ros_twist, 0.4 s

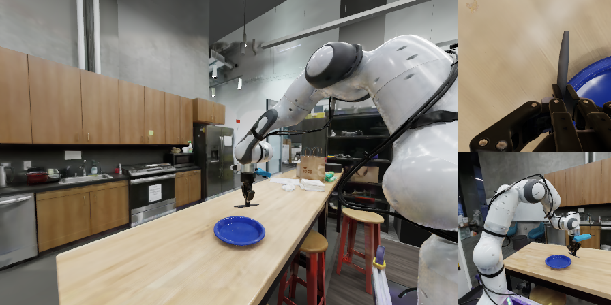R 552 -281 83, -2 0 -100, -78 62 2, 11. Camera 151 391 393, 61 -79 -6, -79 -62 2

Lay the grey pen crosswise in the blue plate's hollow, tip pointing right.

twist: {linear: {x: -0.042, y: 0.175, z: -0.036}, angular: {x: 0.00, y: -0.01, z: 1.04}}
gripper: {position: 0.000}
